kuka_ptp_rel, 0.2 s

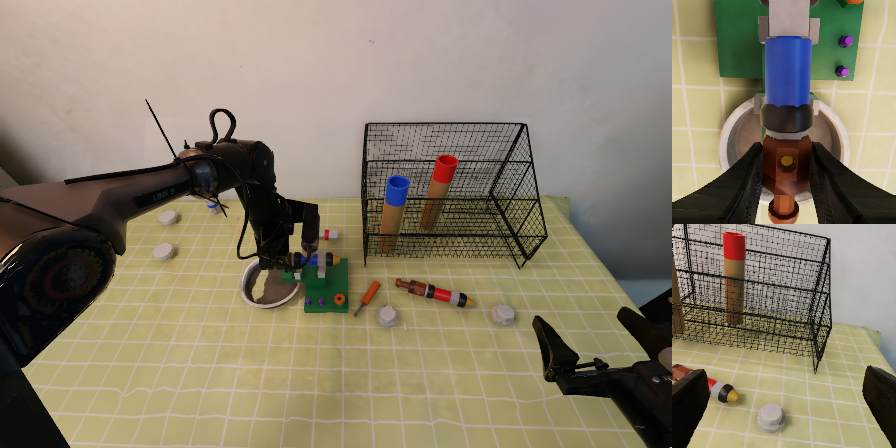R joints -2 -2 2 -9 15 -1, 184 -295 182, 97 0 -22, 4 -99 15, 100. L joints -23 112 -86 -7 67 71, 354 140 103, -1 -7 -100, -100 -2 1, 27. Camera 20 22 548, 69 2 -73, 1 -100 -2

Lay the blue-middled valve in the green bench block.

L: PTP_REL {A1 0.33, A2 0.43, A3 1.28, A4 -0.44, A5 -1.92, A6 0.67}
L: GRIP(0.0)
